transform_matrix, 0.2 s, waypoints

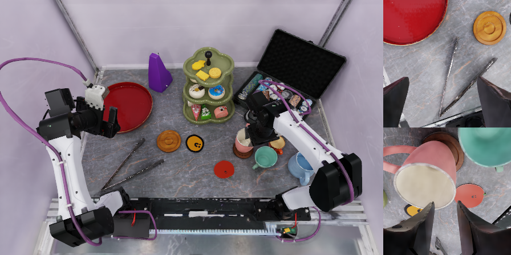R 238 -189 137, 15 -9 -98, -96 -26 -12, 30. L 241 329 271, 66 -24 -71, -34 -94 0, 86. Camera -163 5 954, 49 4 -87, 2 -100 -3
right matrix: 0.248 -0.957 0.150 0.238 -0.960 -0.263 -0.094 -0.189 0.130 -0.121 -0.984 0.137; gripper: 0.030
left matrix: 0.669 -0.337 0.662 0.241 -0.239 -0.941 -0.238 0.329 0.703 0.001 -0.711 0.271; gripper: 0.086

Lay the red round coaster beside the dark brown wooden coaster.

right matrix: 0.677 -0.720 0.156 0.218 -0.720 -0.691 -0.065 -0.178 0.154 -0.068 -0.986 0.149; gripper: 0.041
left matrix: 0.670 -0.337 0.661 0.241 -0.237 -0.942 -0.239 0.329 0.703 0.003 -0.711 0.271; gripper: 0.087
